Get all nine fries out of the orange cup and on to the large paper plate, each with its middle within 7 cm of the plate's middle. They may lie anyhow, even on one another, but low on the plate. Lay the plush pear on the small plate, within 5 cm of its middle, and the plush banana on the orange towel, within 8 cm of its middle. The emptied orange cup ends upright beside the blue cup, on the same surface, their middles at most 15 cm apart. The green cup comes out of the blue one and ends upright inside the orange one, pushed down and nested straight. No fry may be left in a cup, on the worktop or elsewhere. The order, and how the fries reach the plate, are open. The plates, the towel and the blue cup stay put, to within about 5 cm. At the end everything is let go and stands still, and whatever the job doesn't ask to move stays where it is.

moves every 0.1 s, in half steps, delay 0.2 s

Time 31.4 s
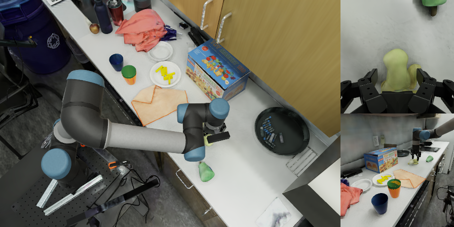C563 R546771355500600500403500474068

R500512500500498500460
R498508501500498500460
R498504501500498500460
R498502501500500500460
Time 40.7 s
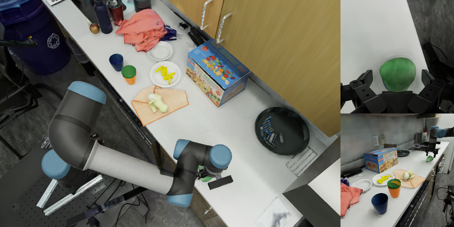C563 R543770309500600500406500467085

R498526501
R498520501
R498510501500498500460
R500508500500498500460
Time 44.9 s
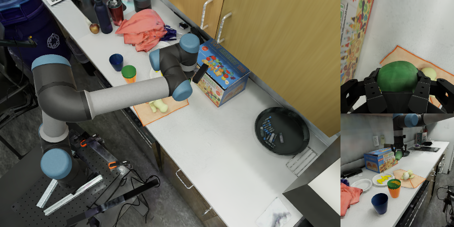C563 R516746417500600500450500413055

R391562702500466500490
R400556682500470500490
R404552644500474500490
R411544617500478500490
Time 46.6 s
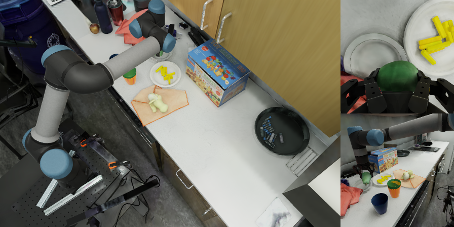C563 R483764479500600500485500401055

R510512514
R514516519
R514516519
R514516519
R514516519
R512518520
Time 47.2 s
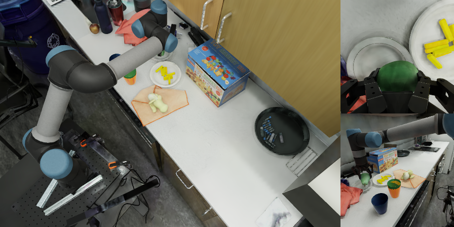C563 R486766482500600500485500401055

R511518518
R509522516
R509522516
R506524515
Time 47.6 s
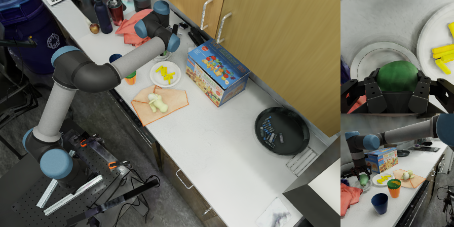C563 R488770485500600500485500401055

R506522515
R503520512
R503516510
R500508506502498499530
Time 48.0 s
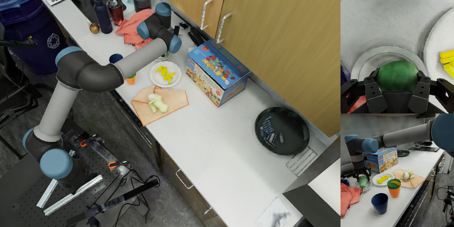C563 R490774487499600499485499401055

R497504505502498499530
R497500503500500500530
R496498501499500498522
R495454497499500498509
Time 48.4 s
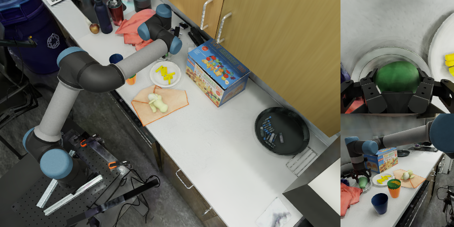C563 R491776488500600500485500401070

R491410492
R477384469
R464394446
R451404424
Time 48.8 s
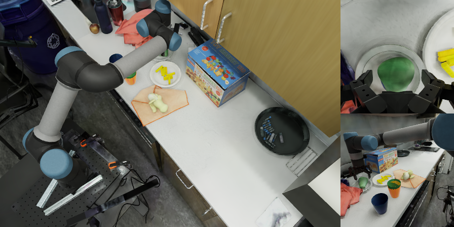C563 R490768487500600500485500401085

R453406422
R470438446
R489468476
R501492498
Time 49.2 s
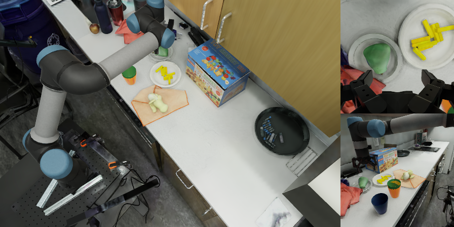C563 R482752475500600500485500401085

R499494498
R499494498
R501494498
R502494499
R502496499
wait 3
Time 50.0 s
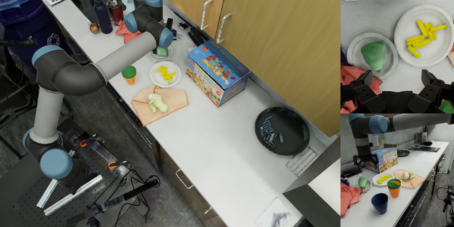C563 R481750474500600500485500401085

hold
hold
hold
hold
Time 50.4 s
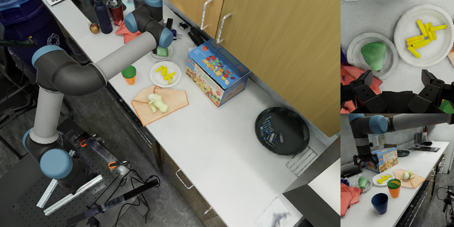C563 R481750474500600500485500401085

hold
hold
hold
hold
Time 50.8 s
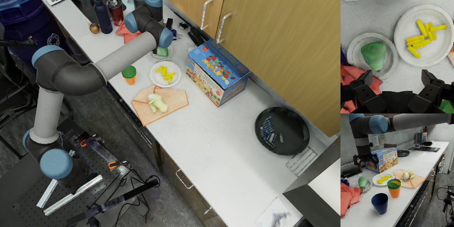C563 R481750474500600500485500401085

hold
hold
hold
hold
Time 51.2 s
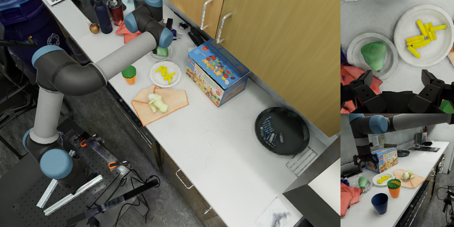C563 R481750474500600500485500401085

done
